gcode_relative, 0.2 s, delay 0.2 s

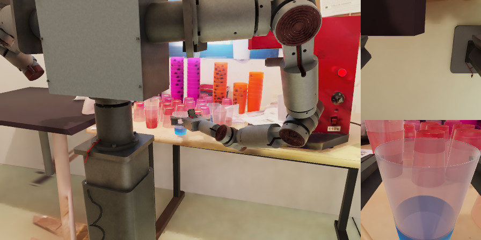R 441 -11 90, 70 71 -10, 71 -70 1, 71. L 308 471 184, -3 1 -100, 0 -100 -1, 82. Camera -682 -428 456, 89 33 -30, 34 -94 -1

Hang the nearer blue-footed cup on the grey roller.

T1 G91 G1 X-3.3 Y-3.5 Z10.2 A0.0 B0.0 C0.0 S64.7
